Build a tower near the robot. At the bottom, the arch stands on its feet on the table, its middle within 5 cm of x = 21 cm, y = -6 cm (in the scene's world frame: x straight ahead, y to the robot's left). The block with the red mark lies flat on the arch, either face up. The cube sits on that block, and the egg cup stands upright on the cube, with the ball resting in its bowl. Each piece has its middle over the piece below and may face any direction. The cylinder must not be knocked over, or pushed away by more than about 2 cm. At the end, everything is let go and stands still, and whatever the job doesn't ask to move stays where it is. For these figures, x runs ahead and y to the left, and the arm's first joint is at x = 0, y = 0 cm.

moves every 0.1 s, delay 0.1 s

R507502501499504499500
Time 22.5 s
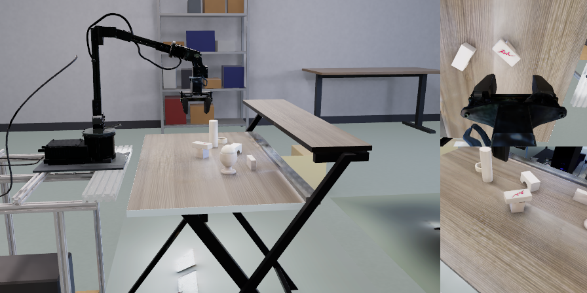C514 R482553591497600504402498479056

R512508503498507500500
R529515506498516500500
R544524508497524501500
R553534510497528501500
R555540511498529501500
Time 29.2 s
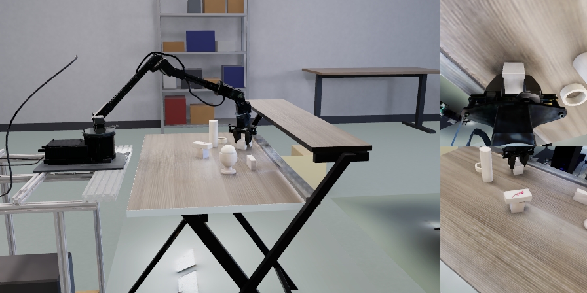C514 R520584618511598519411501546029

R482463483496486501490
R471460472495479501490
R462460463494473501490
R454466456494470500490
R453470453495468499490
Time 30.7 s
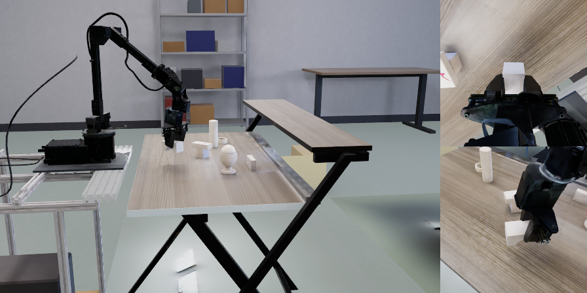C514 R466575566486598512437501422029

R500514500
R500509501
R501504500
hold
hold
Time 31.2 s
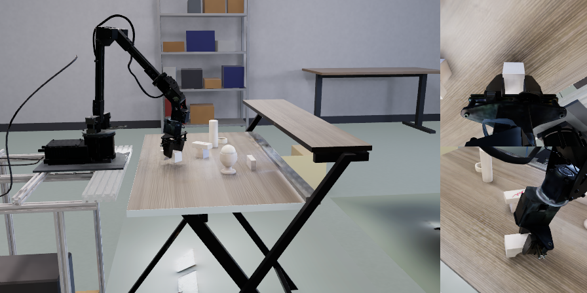C514 R465581565485598512438500422029

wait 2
R500502502
R498505503
R498508503
R499508502
R499506502
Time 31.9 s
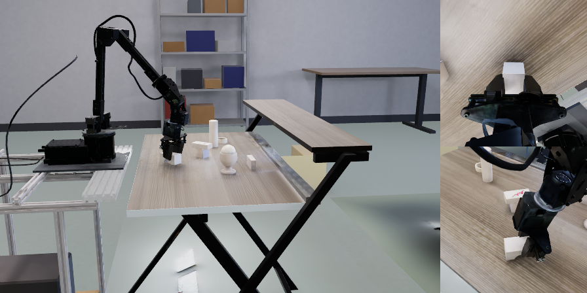C514 R465583565486598512437500422029

R500504503
R500502502501500500527
R501501502501500500527
R501501502500500500523
R500500502500500500505
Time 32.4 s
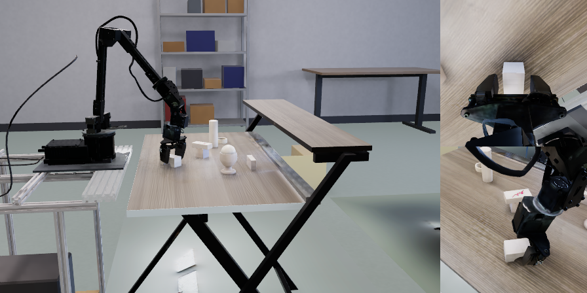C514 R464584565485598512438500422052

R501500502
R501500502
hold
hold
hold
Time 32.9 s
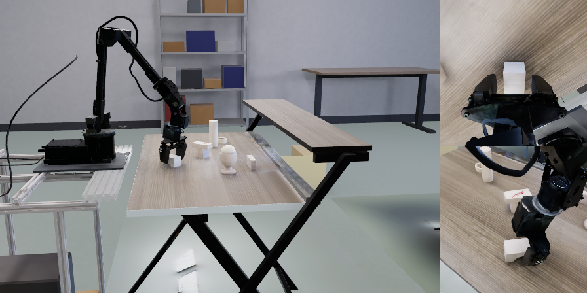C514 R465584566485598512438500422055

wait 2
R500496500
R500491500
R501480501
R502471501
R510462508498499497500
R519456514496497495500
R529460526495495492500
R536468533493493491500
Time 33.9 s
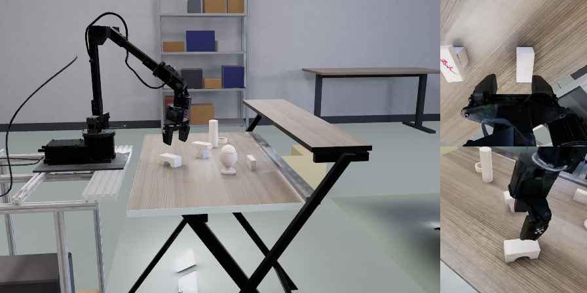C514 R468570571487599511437501422055

R536480536493492492500
R534489534494493492500
R524504525495494495500
R518512517496496497500
R510521508497498498500
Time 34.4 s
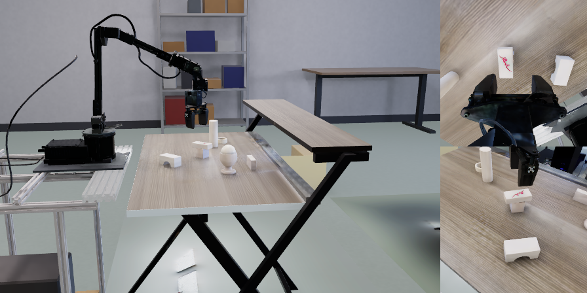C514 R483563586499600503445502417055

R505526502
R501521498
R499516497
R500506498
R500502497
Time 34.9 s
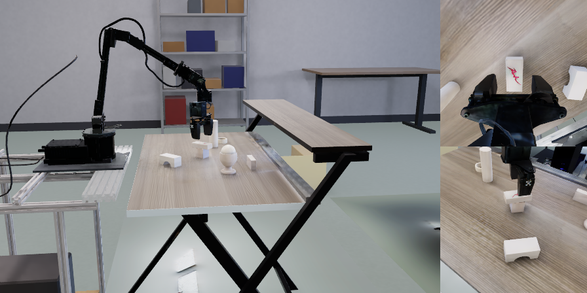C514 R486572588502600502446503416055

R500500497
R500500498
R501500498
R500500497
hold
hold
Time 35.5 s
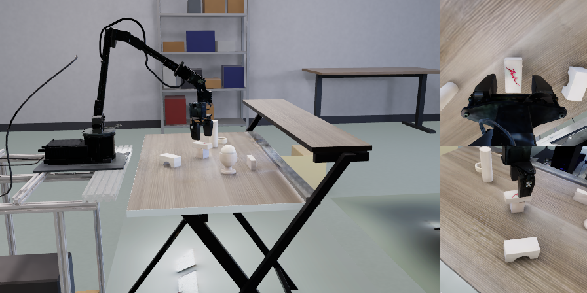C514 R486572588501600501446502416055

hold
R500503500
R499507500
R498511500
R498514500
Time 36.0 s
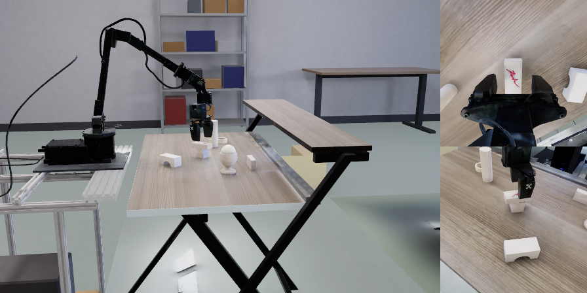C514 R486574588502600501446502416055

R498513500
R499511500
R499507500
R499505500
R500503500500500500460
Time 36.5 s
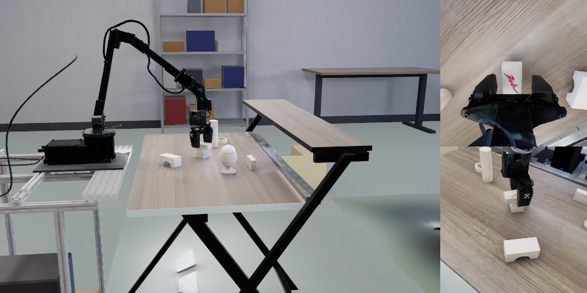C514 R486578588502600501446502416055

R500502500500500500460
R499501500500500501460
R499500500500500501473
R499501500500500501473
R499501500500500501473
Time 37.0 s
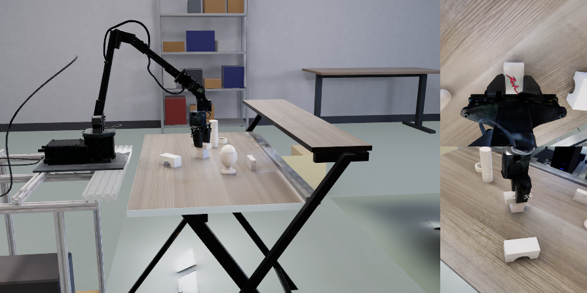C514 R486579588502600501446502416028

R500498500
R500496500
R500489500
R498483499
R490480491
R485476483500502499490
R474479472500503499490
R464484463500504499490
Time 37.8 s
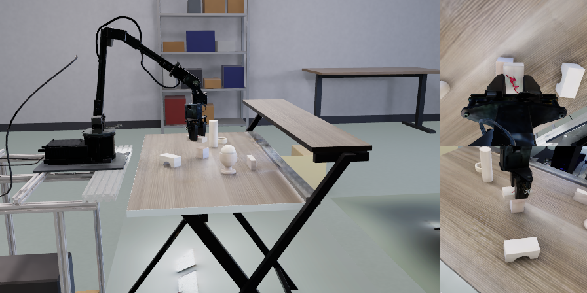C514 R481572584501600501445501417028

R462490461500505499490
R464495463500505499490
R473503472500504500490
R482508479500504499490
R491512489
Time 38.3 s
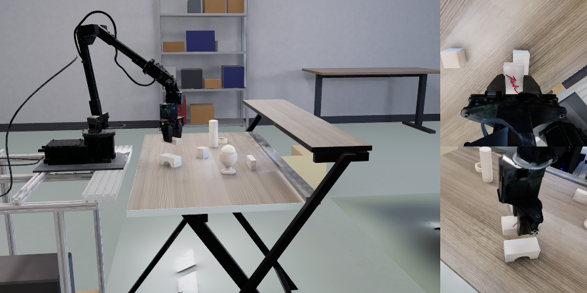C514 R464571568499600501440500420027

R497514495
R500511498
R500508499
R500504499
hold
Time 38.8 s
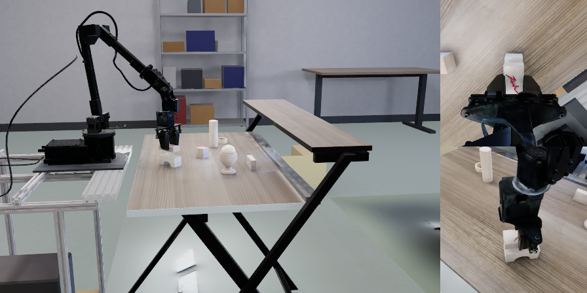C514 R463576566501600500439501421027

hold
hold
R501503499
R501507499
R500509499
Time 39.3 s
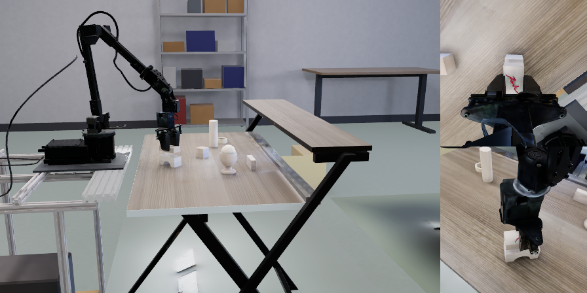C514 R464576566502600500439501421027

R500509500
R500506500
R499504500
R500502500500500500529
R500501500500500500529
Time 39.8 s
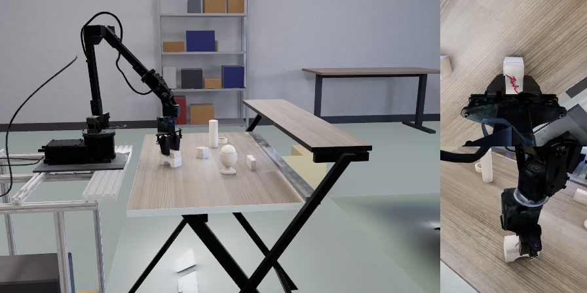C514 R464579566502600500439501421029

R500501500500500500524
R500501500500500500506
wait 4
R500496500
R500492500
R501482501
R502474502
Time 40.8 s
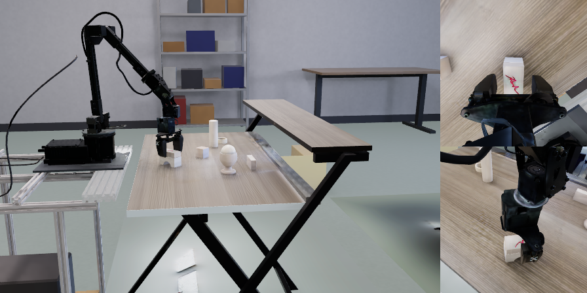C514 R463579566501600500439501421055

R512473509
R520477516
R529487529500497499500
R537494536500496500500
R537499539500496501500
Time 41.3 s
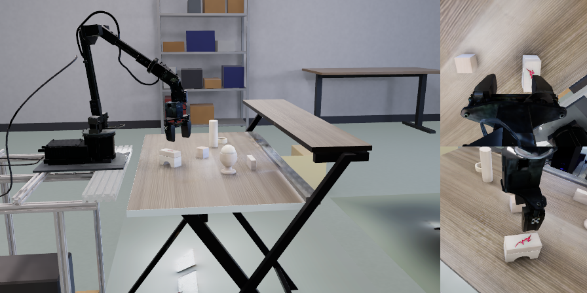C514 R472569573503600501439502421055

R535500538500497501500
R527502529
R519505521
R509512511
R503518505
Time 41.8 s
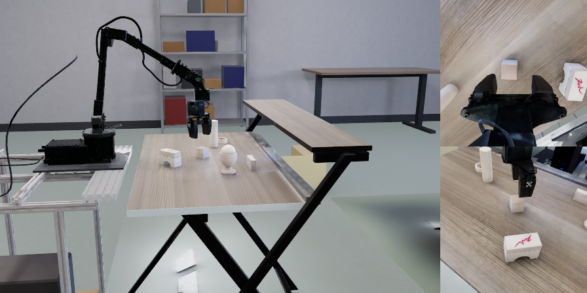C514 R485571587502600501442502419055

R500516502
R501511502
R499506501
R499502501
hold
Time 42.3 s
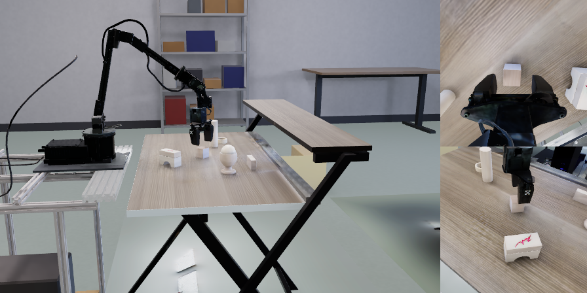C514 R486576587502600501442502419055

hold
hold
hold
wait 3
R500505501
R500509501
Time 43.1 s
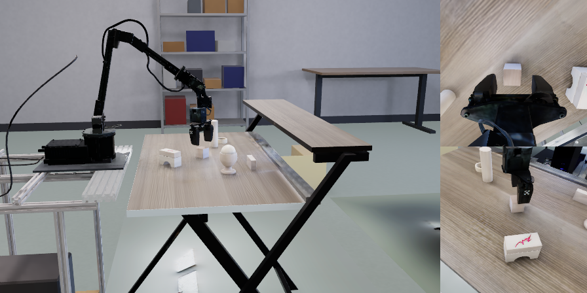C514 R486576587502600501442502419055

R499515500
R498518500
R498517500
R498513500
R499509500
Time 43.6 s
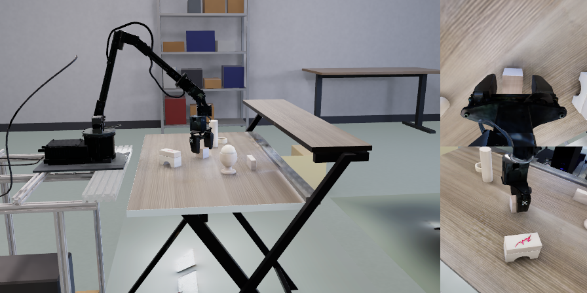C514 R486583588502600501442502419055

R499506500
R500503500500499501460
R500501500500499500460
R500501500500500500460
R500500500500500500472
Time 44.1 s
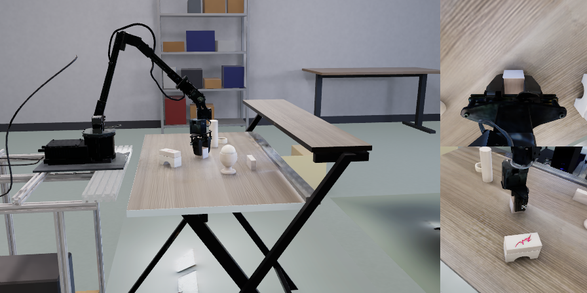C514 R486585588502600501442501419029

R500500500500499500472
R500500500500500500472
R500496500
R500493500
R499484499
R499476498
R492464490
R485459483
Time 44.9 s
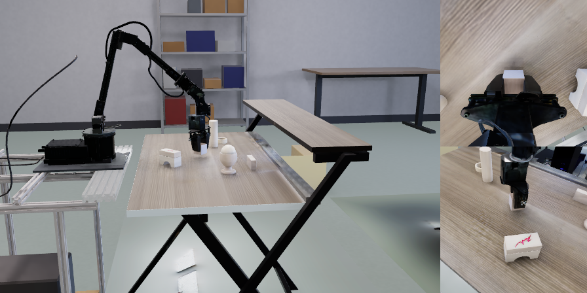C514 R484580587500600501442501419029

R474460472500502499490
R464467463500503500490
R462476461500503499490
R464483462500504499490
R471494471500504500490
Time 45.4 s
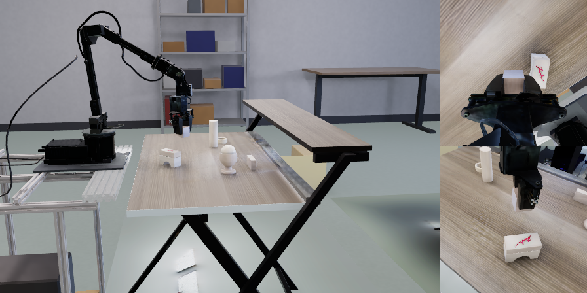C514 R470565573502600501441502419029

R480501479500503500490
R489511489
R495517494
R499515498
R499512498
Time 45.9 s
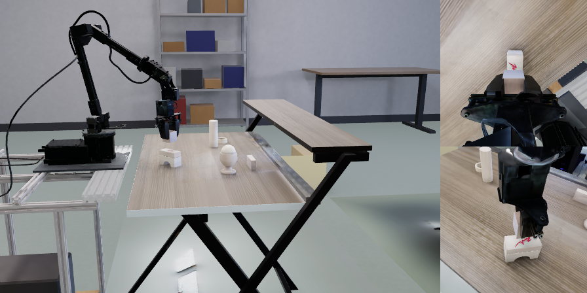C514 R463568566502600500439502421029

R499506499
R499502499
hold
hold
hold
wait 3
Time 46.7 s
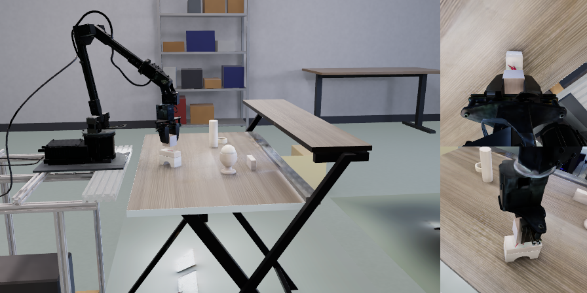C514 R463570566502600500439501421029

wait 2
R500503499
R500507499
R500509500
R499509501
R499507501
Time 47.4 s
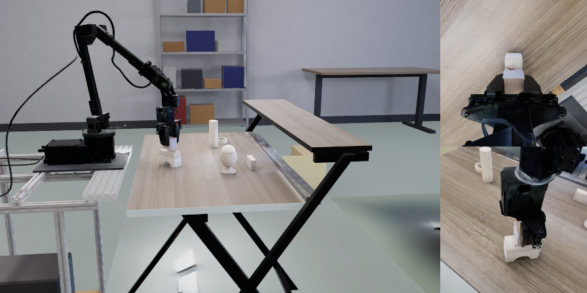C514 R463573566502600500439501421029

R499506500
R500503500500500500528
R500502501500500500528
R500501501500500500523
R499501500500500500505
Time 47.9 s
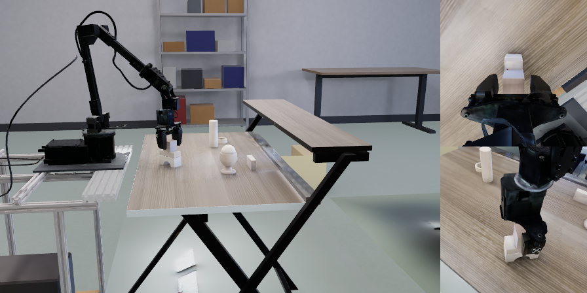C514 R463574566502600500439501421052

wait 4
R500497500
R500492500
R501482499500501501500
R503474499
R516469494499508498500
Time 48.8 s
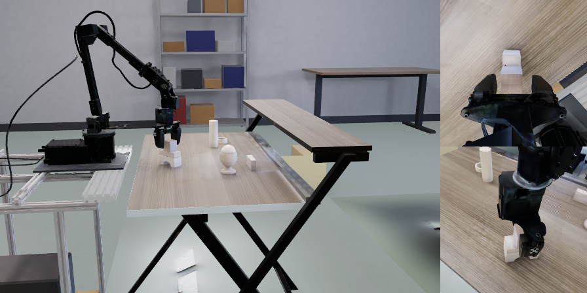C514 R462572566499600501439500421055

R525469489499515498500
R539478481500524499500
R549487475500530500500
R555497472500534502500
R558501471500536502500
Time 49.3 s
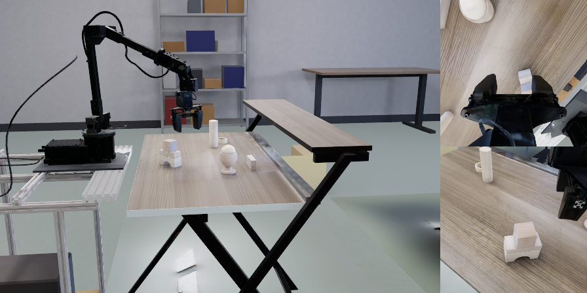C514 R480560558503600500414503449055

R554503473500533501500
R549503474500530501500
R536504481500522502500
R525506486500514501500
R511513492500508501500
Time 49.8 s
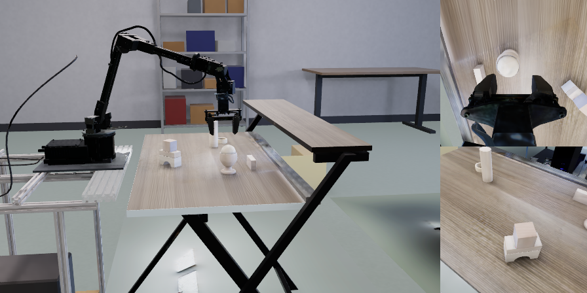C514 R504561548503600500400503496055

R504518496500503501500
R500516499
R501511499
R499507499
R499503499
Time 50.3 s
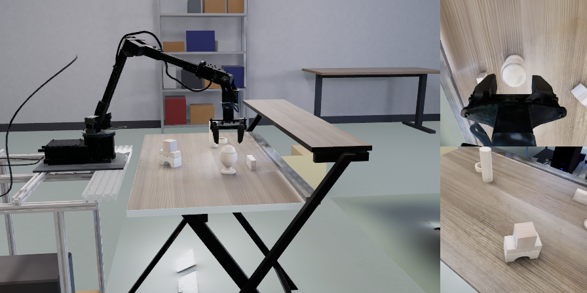C514 R506567546502600500400502500055

hold
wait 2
R500505500
R500511500
R499517501
R499519501
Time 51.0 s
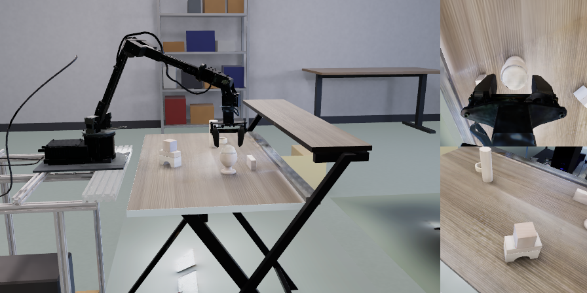C514 R506570546502600500400502501055

R498518501
R499514501
R500509501
R500506501
R500503501500500500460
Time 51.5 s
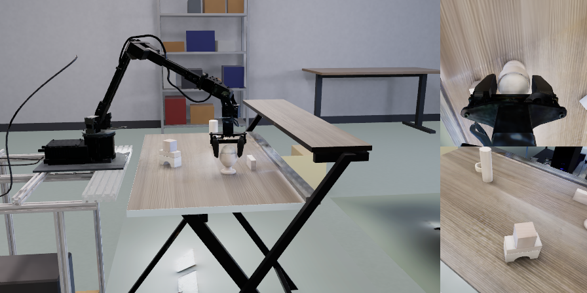C514 R506576546502600500400502501055

R500502501500500500460
R500500501500500500460
R500500501500500500460
R500500501500500500460
hold
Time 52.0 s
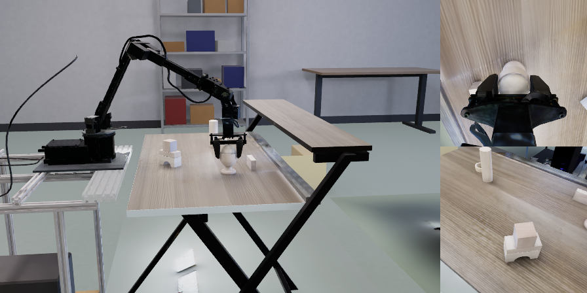C514 R506577546502600500400502501049

R500497501
R500495501
R499486501500501500490
R498479501500502500490
R490470505500510500490
R484462508499517499490
R472459514499526499490
R463460518500533500490
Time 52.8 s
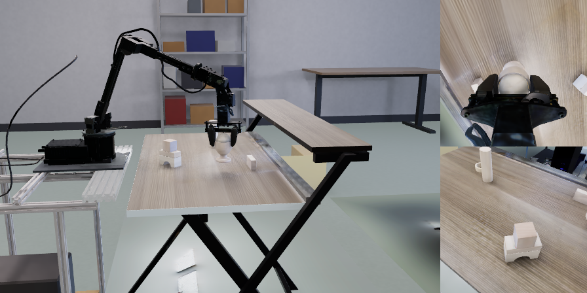C514 R501567548502600500403502523049

R456460522500537500490
R454461523499540499490
R452467524499541499490
R452472524499541499490
R457482521499536500490
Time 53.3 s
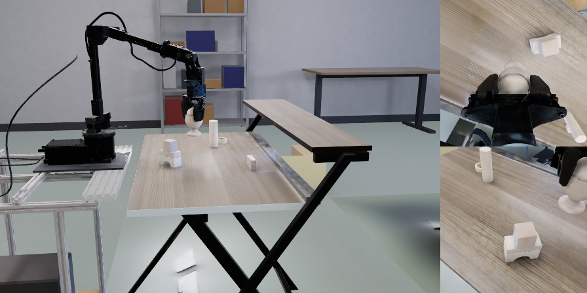C514 R479551558501600500445500584049

R461489519500532500490
R471498514500523500490
R479503510500515500490
R489510506500507500490
R495514503
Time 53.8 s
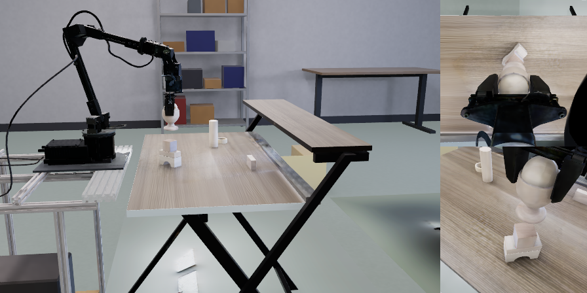C514 R464550565499600501489499599048

R499512501
R500508501
R501503501
hold
hold
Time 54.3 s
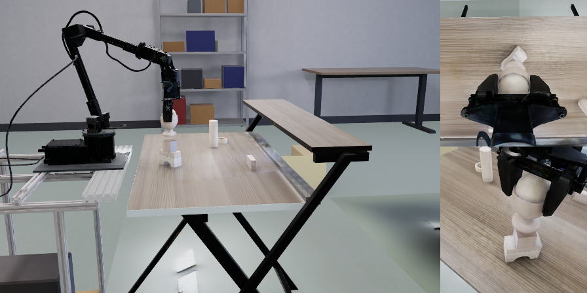C514 R463554566501600500489500599048

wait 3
R500503500
R499507500
R498510501
R498510501
R499507500
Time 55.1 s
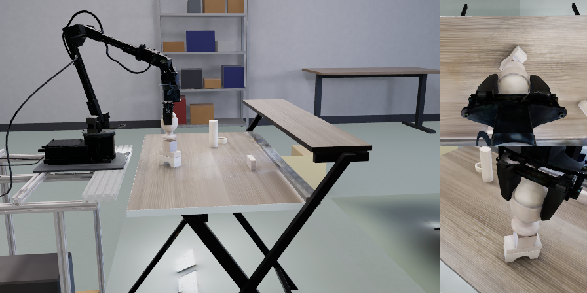C514 R463557566501600500489500599048

R500505500
R500502500500500500514
R499501500500500500508
R499501500500500500507
hold
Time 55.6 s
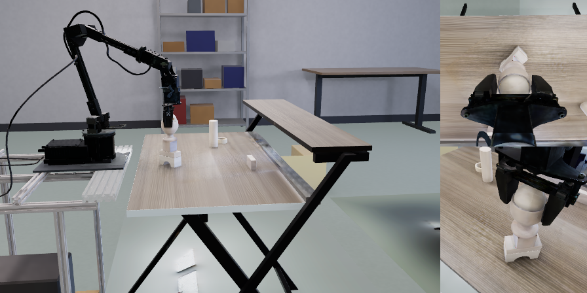C514 R463558566502600500489500599054

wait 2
R501495500
R501490500
R501475499
R501462499
R502457499
R501458498
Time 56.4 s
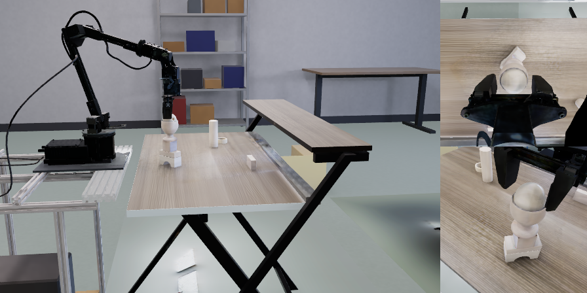C514 R463550566499600501489499599055

R500469499
R500480500
R500490500
R500494499
R499496499
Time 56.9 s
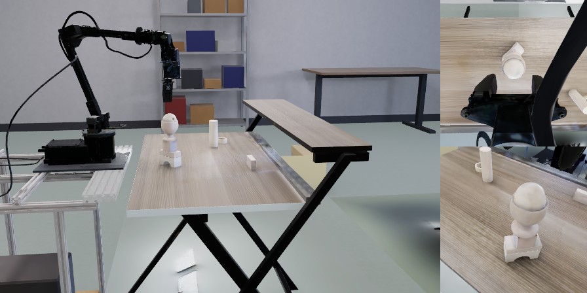C514 R463540566501600501488499599055

R499497500
R499497500
R499497499
R499498499
hold
hold
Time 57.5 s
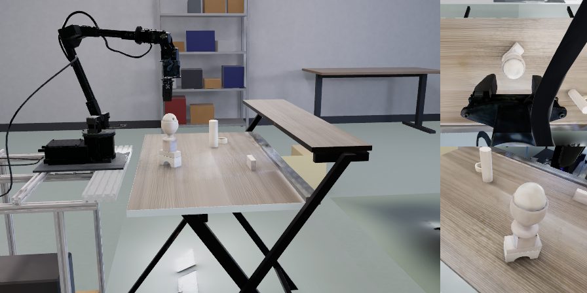C514 R463539566500600501488499599055

hold
hold
hold
hold
hold
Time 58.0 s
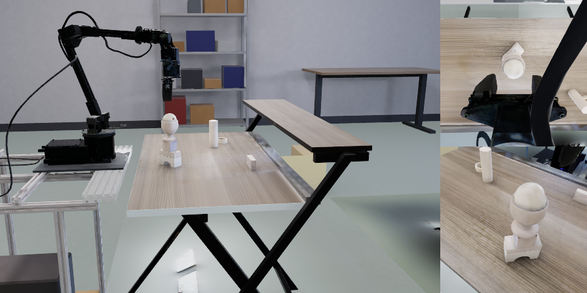C514 R463539566500600501488499599055

hold
hold
hold
hold
hold
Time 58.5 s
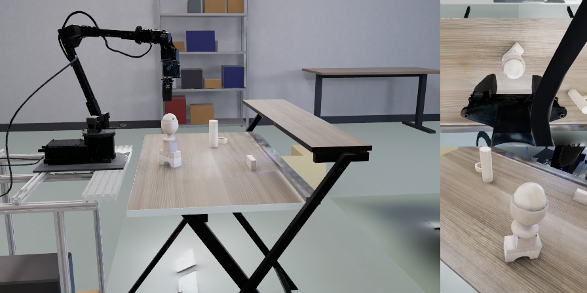C514 R463539566500600501489499599055

hold
hold
